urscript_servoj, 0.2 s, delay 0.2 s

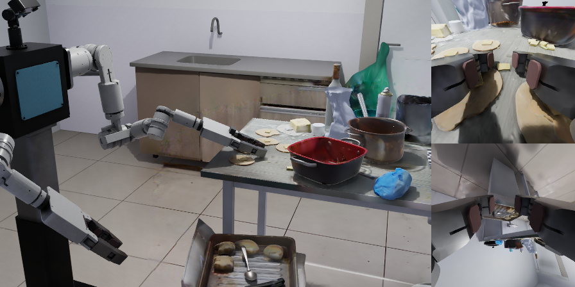R joints 119 -84 80 111 36 -99 -17, 555 -259 -63, 44 51 -74, -70 71 8, 58. L joints -95 -87 120 -109 49 71 -54, 753 526 19, 83 39 -39, 41 -91 -3, 54. Torso joints 342. Base. Head 20 57. Camera 1306 -1278 734, -37 86 -34, 92 39 0
servoj([2.0784, -1.4685, 1.3923, 1.9318, 0.6255, -1.7309, -0.2898]) # right
rq_move(108) # right
servoj([-1.6639, -1.5239, 2.0984, -1.9049, 0.8513, 1.2450, -0.9510]) # left
rq_move(120) # left
set_torso([0.342])
set_base([0.000, 0.000, 0.0000])
set_head([0.3506, 0.9986])

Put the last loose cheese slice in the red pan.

rq_move(109) # right
servoj([-1.6639, -1.5250, 2.0980, -1.9034, 0.8497, 1.2459, -0.9494]) # left
rq_move(164) # left
set_base([0.000, 0.000, -0.0002])
set_head([0.3493, 0.9968])
